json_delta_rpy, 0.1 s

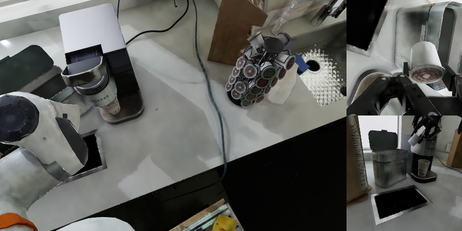R 594 187 304, 49 22 -84, 80 26 54, 49. Camera 226 -51 860, 32 -17 -93, -47 -88 0

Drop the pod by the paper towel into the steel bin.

{"arm": {"position": {"x": 14.0, "y": 5.0, "z": -1.1}, "rotation": {"roll": -0.3, "pitch": -0.3, "yaw": -0.1}, "grip": 0.11}}
